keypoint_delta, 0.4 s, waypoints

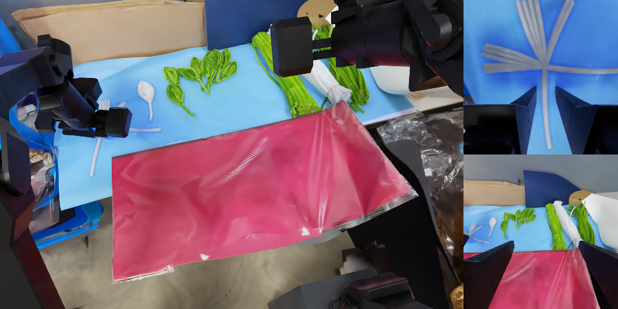R 130 277 348, -18 65 74, 97 0 23, 86. L -301 564 382, 1 99 17, 100 0 -7, 25. Camera 581, 1 86 51, 100 -1 0

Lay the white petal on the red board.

R500500500500500500500500500 L542459527491497520499497509
